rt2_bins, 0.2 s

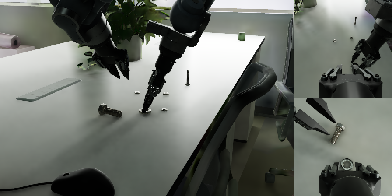R 478 62 17, 37 14 -92, 35 -94 0, 45. L 519 120 119, -1 -70 -71, -100 1 0, 27. Camera 101 953 355, 36 -88 -31, -92 -38 0

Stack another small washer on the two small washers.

0 127 127 140 128 128 128 149 128 128 128 128 128 128 189
